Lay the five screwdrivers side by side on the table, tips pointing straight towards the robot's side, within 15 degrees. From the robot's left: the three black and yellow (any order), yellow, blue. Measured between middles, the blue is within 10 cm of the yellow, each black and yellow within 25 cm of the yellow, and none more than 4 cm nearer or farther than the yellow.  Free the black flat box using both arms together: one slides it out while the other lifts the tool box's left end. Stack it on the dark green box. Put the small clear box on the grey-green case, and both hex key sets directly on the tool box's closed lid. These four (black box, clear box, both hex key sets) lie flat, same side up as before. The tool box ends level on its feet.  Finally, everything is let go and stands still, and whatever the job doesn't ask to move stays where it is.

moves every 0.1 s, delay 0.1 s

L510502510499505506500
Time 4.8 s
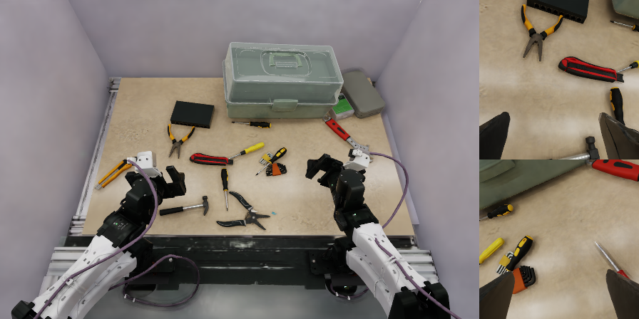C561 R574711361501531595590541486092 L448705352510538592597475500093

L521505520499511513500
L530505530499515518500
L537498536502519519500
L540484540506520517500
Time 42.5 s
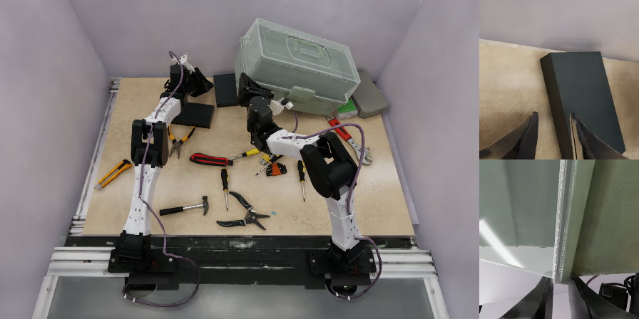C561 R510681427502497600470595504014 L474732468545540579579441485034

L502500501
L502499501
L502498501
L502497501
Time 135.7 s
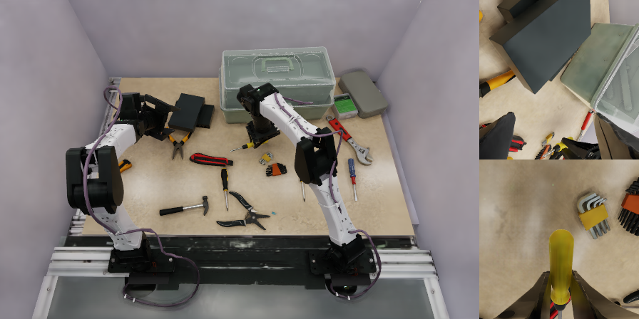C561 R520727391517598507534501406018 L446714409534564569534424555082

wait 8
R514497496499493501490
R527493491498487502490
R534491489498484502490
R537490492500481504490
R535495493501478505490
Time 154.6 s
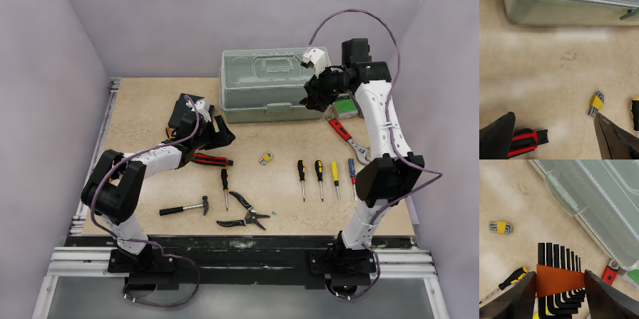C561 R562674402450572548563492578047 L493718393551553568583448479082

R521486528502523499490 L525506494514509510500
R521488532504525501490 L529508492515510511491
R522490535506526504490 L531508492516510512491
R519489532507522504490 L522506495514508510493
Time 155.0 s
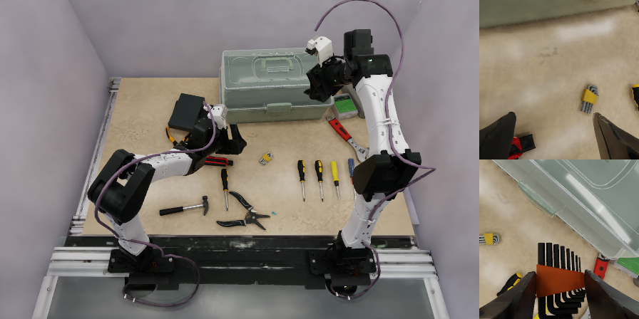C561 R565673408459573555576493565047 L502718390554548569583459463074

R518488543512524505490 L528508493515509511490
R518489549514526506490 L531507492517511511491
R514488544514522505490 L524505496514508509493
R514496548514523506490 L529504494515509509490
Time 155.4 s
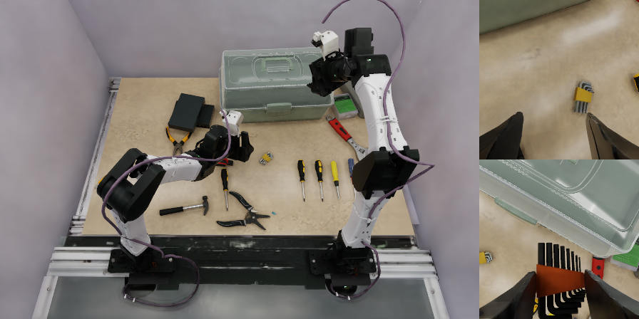C561 R568673416467568566586493550047 L512721386558545567581473448065

R515504552513525507490 L533501495517510510491
R513503546512522506490 L528497498516508507493
R513503550513524506490 L534496498517510508500
R513501551514525507490 L537492498519511508500
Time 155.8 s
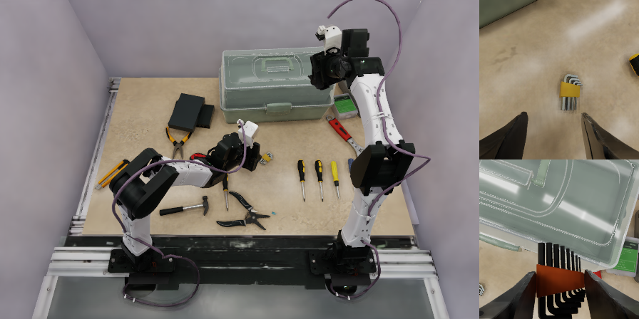C561 R571677425475564573593496536047 L520725381562545565576486437056

R512495545515522506490 L533489502517509505500
R511497544515522506490 L523489504513505503500
R510496540515521506490 L511490506509502501500
R508495539515520506490 L506489508507499499500
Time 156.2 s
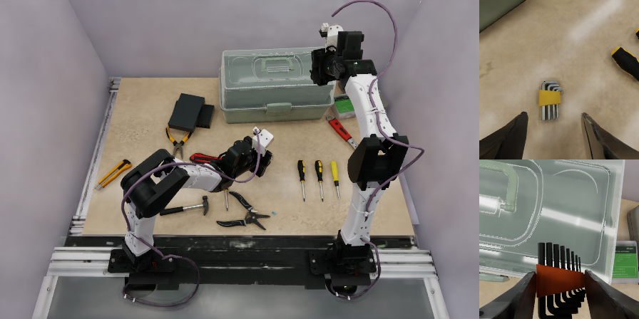C561 R574681434485558580598498519047 L527725379565542563571497429056

R506494532513516504490 L505489509505499498500
R505498525511512503490 L505489509505499498500
R505498519510509502490 L505490508504499498500
R504497517509507501490 L505491507504499498500
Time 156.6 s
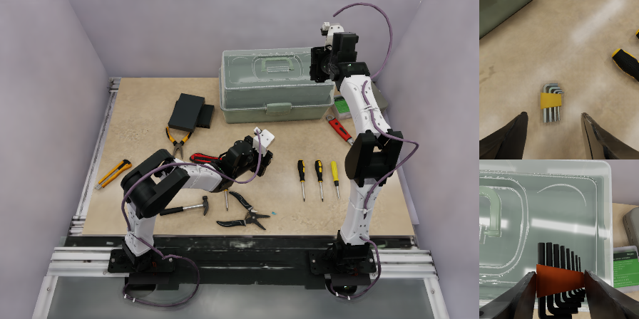C561 R574685439491556583599500511047 L528723380565540565571499429056

R504494515509507501490 L503495504
R504492514509506501490 L501499502
R504494513509506501490
R503497512508506501490
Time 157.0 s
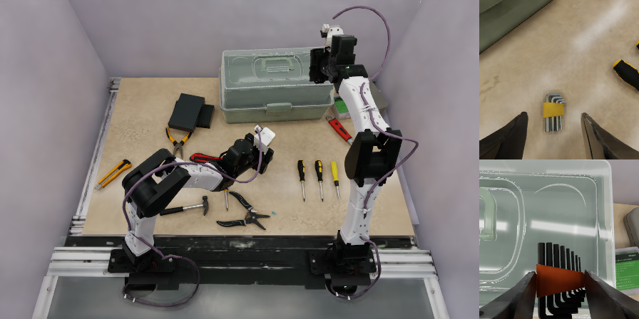C561 R574686440491554584599500510047 L528722382565537566571500430056

R503499511507506501490
R504501508506506500490
R504501506505506500490
R504501505504505500490
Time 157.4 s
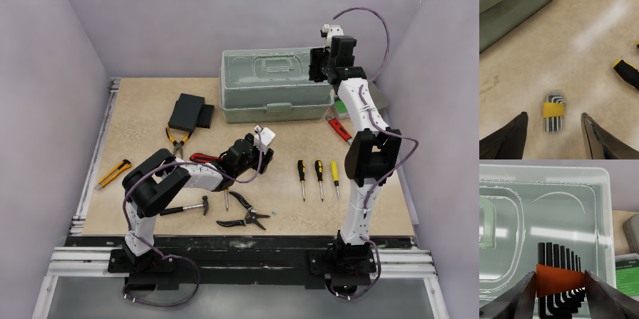C561 R574686442491550586600500510047 L528722382565537566571500430056

R504501502502505500526
R504501501501505500526
R504502501501505500525
R504500502502505500500
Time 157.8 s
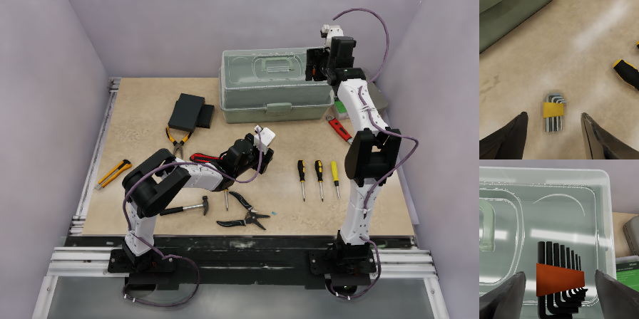C561 R575687442492551586600500510072 L528722382565537566571500430056

R503498502502505500500
R502498502502504500500
R502498501501503500500
R501498500
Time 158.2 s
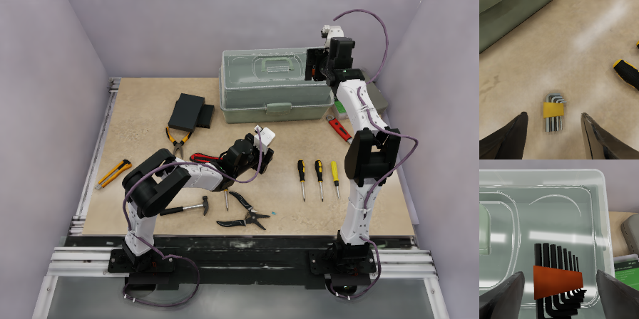C561 R575687443495549587600500506072 L528722382565537566571500430056

hold
hold
hold
hold
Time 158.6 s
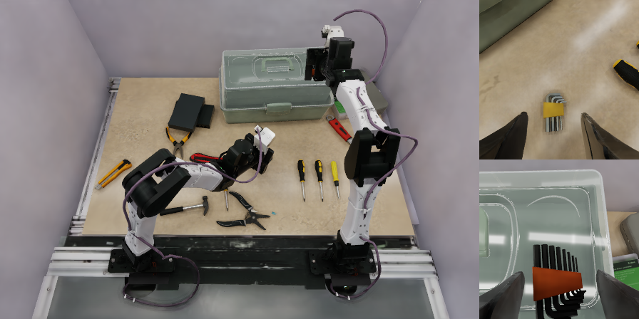C561 R575687443496549587600500505072 L528722382565537566571500430056

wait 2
R501492486 L504511504
R502486472 L508521510499499500500
R502485470 L509523510
R502479466 L509526512
R501475466 L509523514
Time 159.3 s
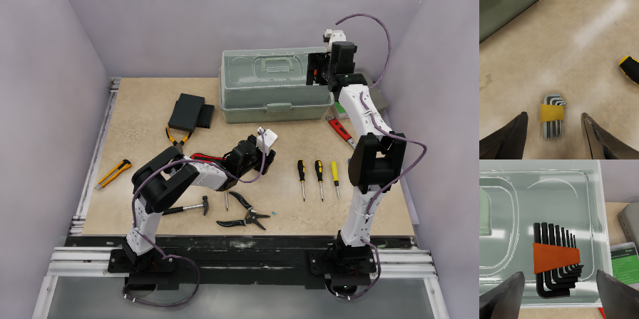C561 R576685435496550587600500505072 L530731383564541565571500430056

R501480470 L510513515502498497500
R503476468 L507511512503498497500
R505474467504498500500 L502510509502498497500
R506480467502498500500 L501507508502498497500
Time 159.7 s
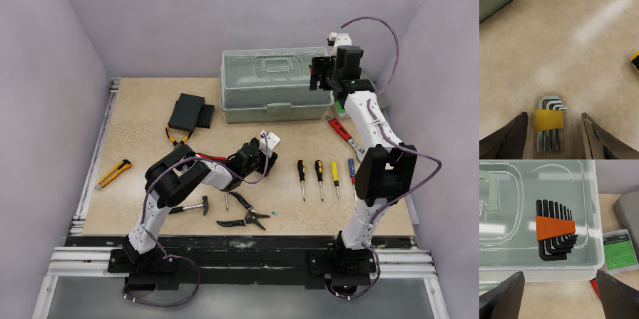C561 R576681424496550586600500504072 L533737385564541565571500430056

R512483465503497501500 L501506507502498497500
R516486465504496501500 L500505506502498497500
R521493464503495501500 L499505505502498498500
R524503477504495501500 L498505504
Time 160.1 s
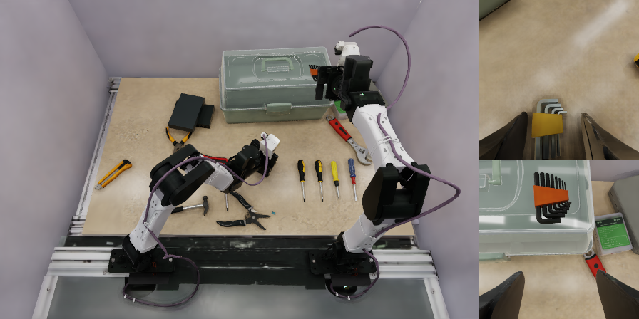C561 R581680410496551586600501504072 L534739386565538566572500430056

R523511491507493500500 L497505503
R522522500507492500500 L496505503
R522529506507492500500 L496505502
R521525510508492500500 L496505502
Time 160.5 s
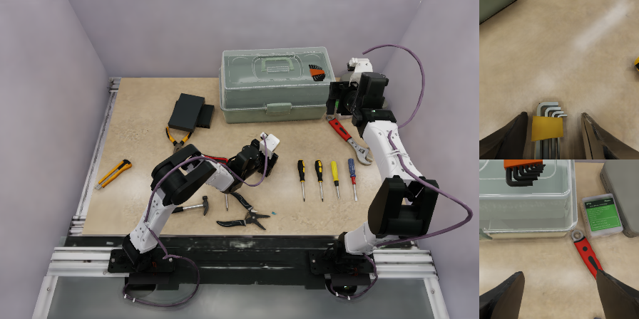C561 R589689404495553585600502505072 L534739387565537567572500430056

R520520513510491500500 L496505501
R521523514510491500507 L496504501498499501460
R521529514509491499507 L496503501498499501460
R522533514508491499505 L496502500498499501460
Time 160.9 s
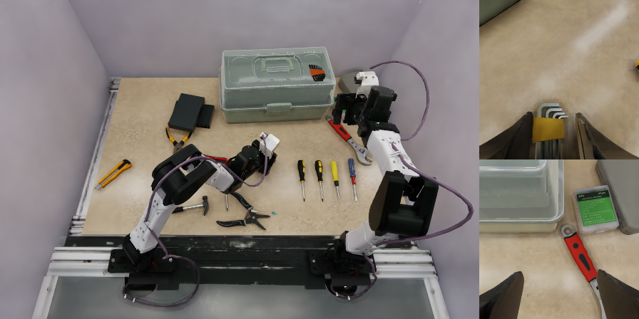C561 R597699404492549587600503507078 L534738387565536567572500431035

R522532515508491499507 L496502500498500501467
R522530516509491499507 L497502500498500501466
R522529516509491499506 L497502500498500501466
R517524527510491499508 L497502499
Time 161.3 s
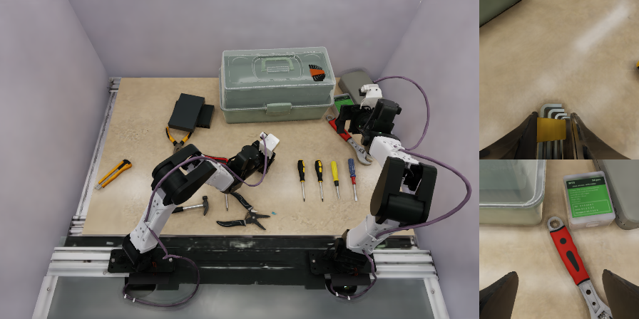C561 R604712405490548587599503510085 L534738387564536567572500431035

R513518539510491499507 L497501499
R509512546510491499505 L497501499
R515507549511491498500 L498501499
R521502546513492497500 L498501498
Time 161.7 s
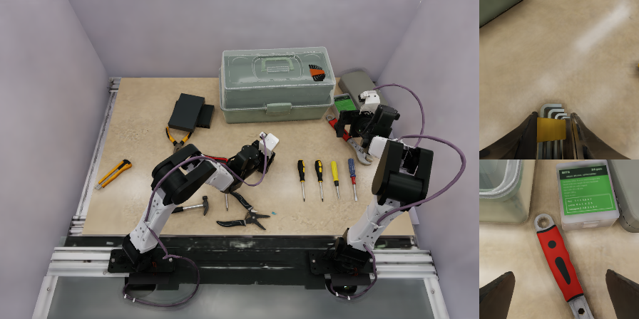C561 R608723413485547587599505514092 L533738388564536568573500431035

R523503539512493497500 L498501498
R518500527510494498500 L498492497
R510494518508494498500 L498484498
R504487514508494498500 L498479498
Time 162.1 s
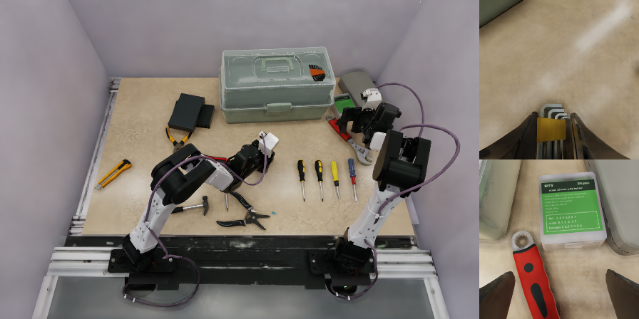C561 R613728419484544589599504516092 L532739388563539567573500432035

R502485514508494498500 L501479499
R503486513507495498500 L504474500503500498490
R503487513507496498500 L506470502504500496490
R504490511506497498500 L507467502505501495490
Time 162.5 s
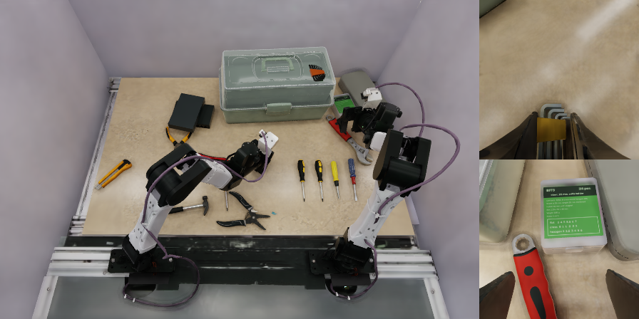C561 R613725421482540590598502519092 L530739386561544566573500432035

R503497505503498499500 L509465503506501494490
R501503501 L510462504507501493490
R500504499 L511459505507501492490
L512456506508501492490
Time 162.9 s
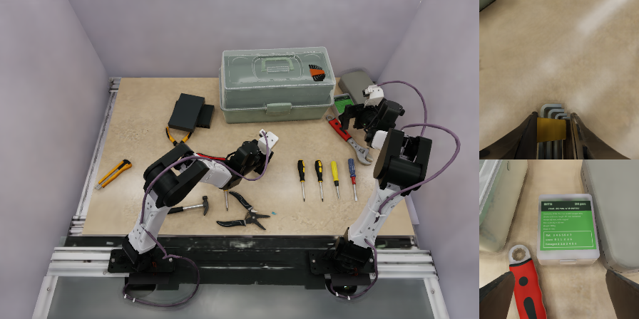C561 R614724423481537591598500521092 L529738386560547565573500432035

L513458507508501491490
L513460507509501491490
L513463508509501491490
L513464508509500491490
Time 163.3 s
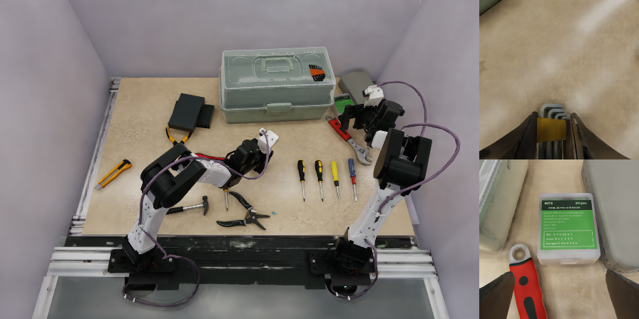C561 R614724423480537591598500521092 L529737385560548564573500432035

L513464508509500491490
L513463508509501491490
L513465507508501491490
L513469506508501492490
L511477506506501494490
L508487503504501496490
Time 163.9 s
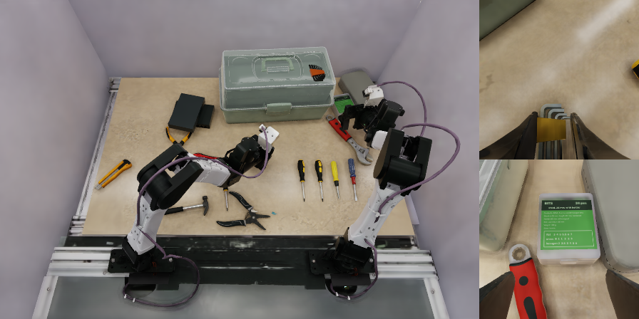C561 R614724423480537591598500521092 L531728387563540567573500432035

L504497501
L501502499
L500504499
L499505498
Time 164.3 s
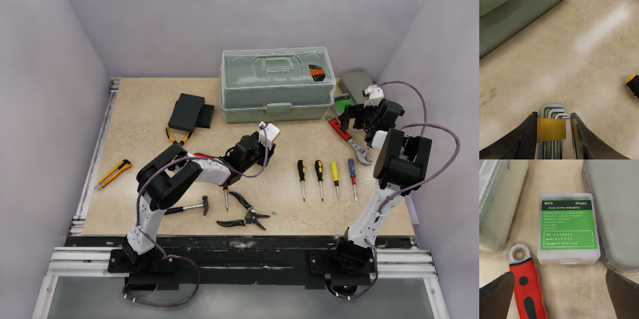C561 R614724423480537591598500521092 L532726388564537568573499432035

L499505498
L499505499
L498505499
L499505499
L499505499
L499505498
L499505499
L499505499
L499505499
L499505499
L499505499
R502506502 L497490501499498501490
R505512504 L497475502500495501490
R507519505 L496459504500494500490
R507519504 L498454506502494498490
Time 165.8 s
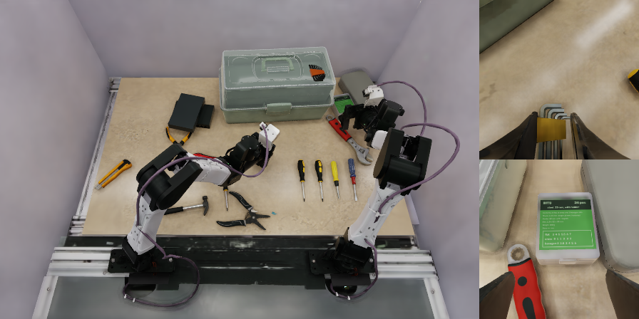C561 R614726424481538590598501521092 L531727388561541567574500433035

R505517505 L500441508503493496490
R504512509 L498441508503492496490
R503509513504499499500 L496443506501491498490
R502507512504499499500 L496455504500493498490
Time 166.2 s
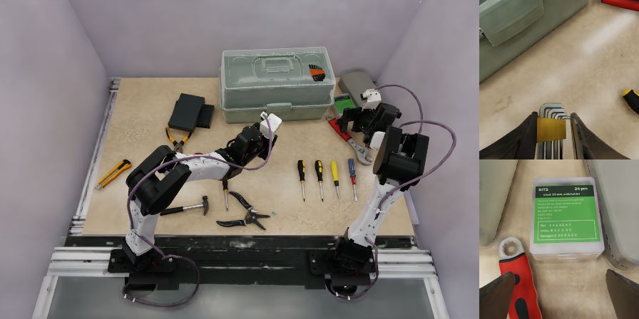C561 R615732425481540590598502520092 L531712390559537572577501436035

R500506511503499499500 L495454504500492498490
R498503511503499499500 L494453503500492498490
R498500514503499499500 L493449504499491499490
R498500511503499499500 L495454502500492498490
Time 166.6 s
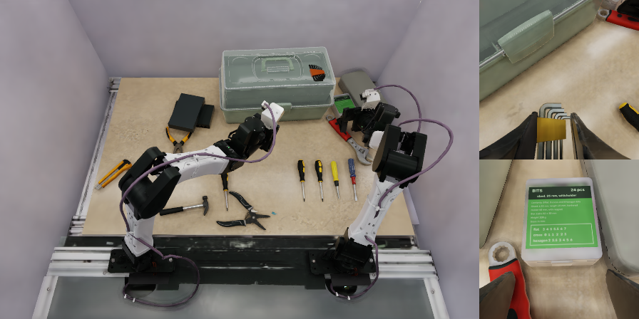C561 R616733427481539590598502520092 L531702392555538575580502440035

R496503511 L491450505501492497490
R494505511 L487451507500491498490
R493506513 L484449510500490499490
R494505511 L486456508500492498490
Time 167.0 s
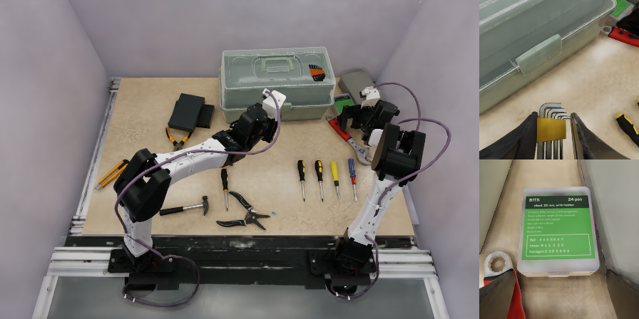C561 R616734430480538590598501521092 L531690394551537578583502444035

R495504510 L480458511500491498490
R495505510 L473462516500490498490
R495506512 L467459524500489498490
R496506510 L470464521501490497490
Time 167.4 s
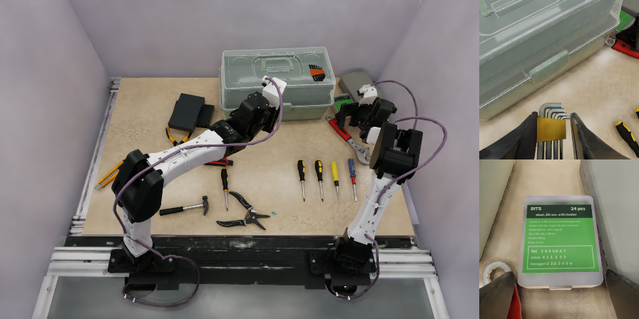C561 R615734433480537591598500521092 L527680398547536580586502449035

R496508509 L469469524501490498490
R496508509 L468475525500491498490
R495509510 L466473530501490498490
R496509508 L471477526501492498490
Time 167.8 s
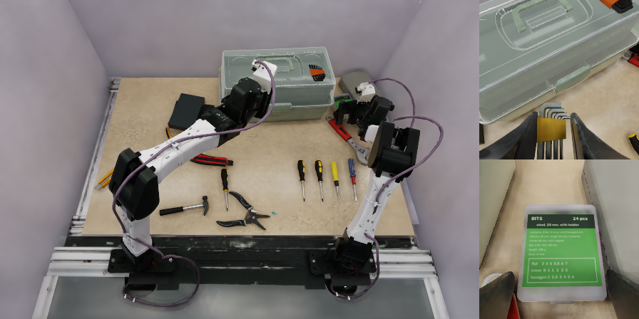C561 R614734436480537591598499522092 L519672405541534584590502456035

R497508504 L476488530500492498490
R498507501 L481501533499493500490
R499507500 L482507541498492500490
R499507500 L484511534498494501490
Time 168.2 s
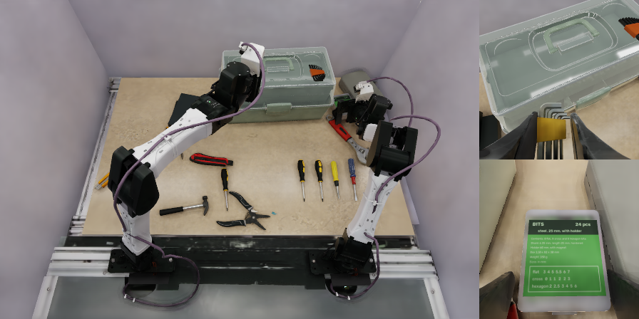C561 R613734437480537591597499522092 L513667415535531588593501463035

R499507500 L486516535498494501490
R499506500 L490517536499494500490
R499505500 L493515543500493499490
R499502500 L493514536500494499490
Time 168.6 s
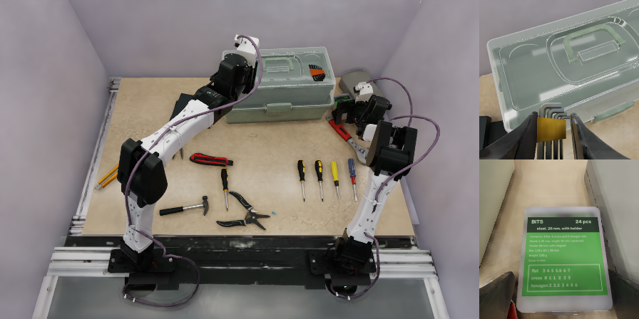C561 R613736437480538590598500521092 L510671425530532590595501468035

R499499501500500500460 L490518536500494499490
R499498501501500500460 L490519536500493499490
R499499501501500500460 L492516541501493498490
R499499500501500500460 L492519534501494498490
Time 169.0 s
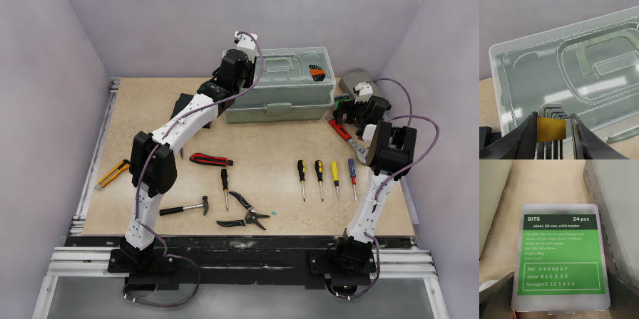C561 R613737437481538590598500521082 L509677436526532591596501472035

R499498500501500500460 L491523522500495499490
R499498500 L492524511500496499490
R499499500 L495521507501497498490
R499487500 L495520506501497498490
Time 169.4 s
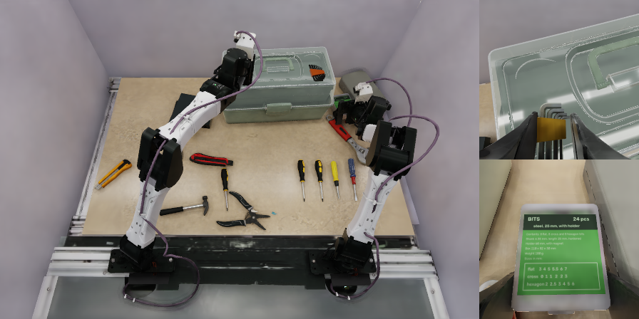C561 R613737437481538590598500520082 L509682440524532592597501474035

R499476500 L495515505500497499490
R499468500 L495507505501497498490
R499461500 L495504505501497498490
R499456500 L495505505501497499490
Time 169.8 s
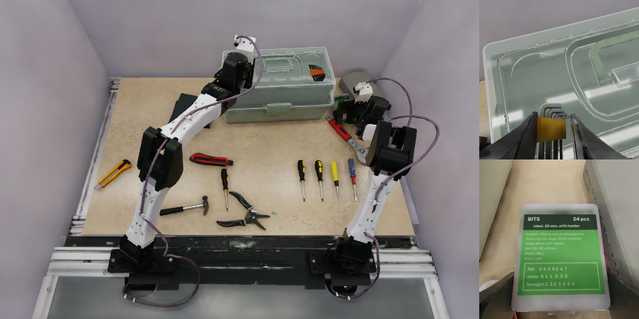C561 R613736437481540590598501520082 L509685440524532592597501474035

R499457501 L494506504500497499490
R501454504504499499490 L494507503500497499526
R501451506506499498490 L495508503499498499526
R501449507507499498490 L495507502499498500525
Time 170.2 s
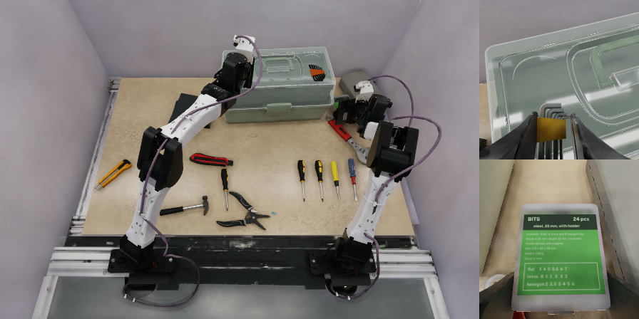C561 R613735435481544588598504520082 L508685441523531592597501476057

R501447507508499498490 L498504501
R501446507508499498490 L500504500
R501446508508499497490 L501505499
R502447507508499497490 L502505499
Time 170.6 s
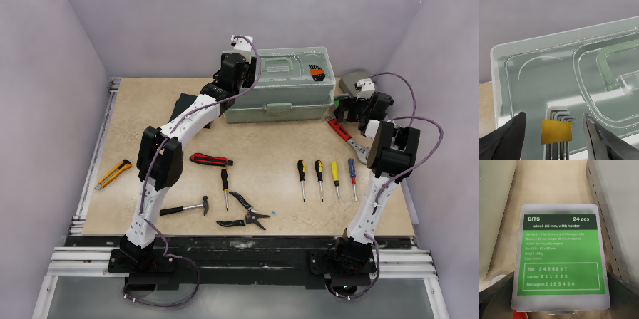C561 R613732435481544588598505519082 L507685442522530593597500477059

R502450507508499497490 L502504499
R502453507508499497490 L501504499
R502456507509499497490 L501503499
R502457507509499497490 L501501498
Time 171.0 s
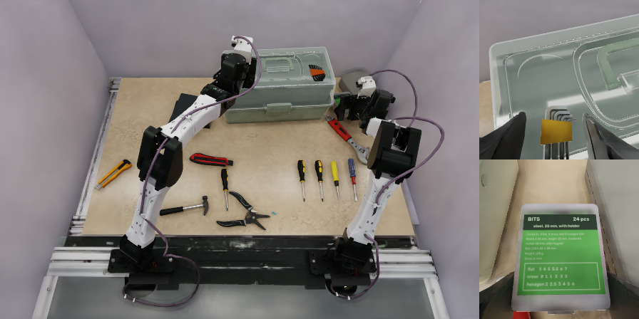C561 R612730435480544587598505520082 L507686442522531593597500477059

R502457507509499497490
R502457507509499497490
R502459507508499497490
R501466506507499498490
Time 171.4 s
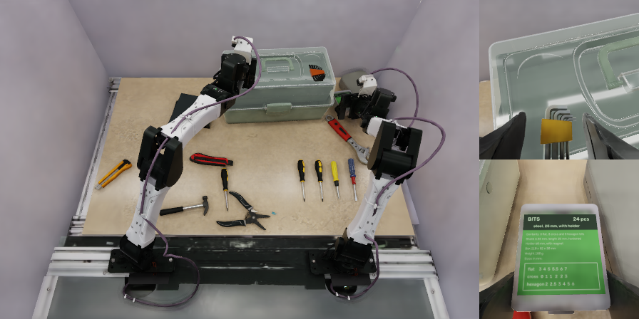C561 R613725436481541589598503520082 L507686442522531592597500477059

R501481504504499498490 L501499499
hold
R499510498
R499513498
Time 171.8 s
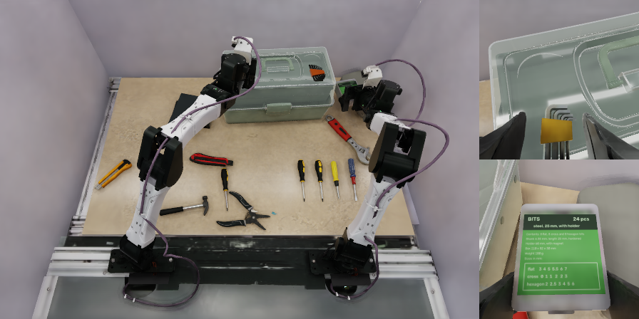C561 R613717438482536591598500520082 L507686442522531592597500477059

R499513498
R499513498
R499512498
R499512498
R500511498
R500511498
R500510498
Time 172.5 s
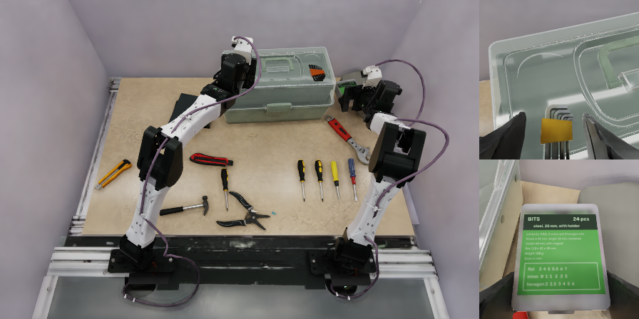C561 R613717438481537591598500521082 L507686442522531592597500477059

R500508498
R500504499
hold
hold
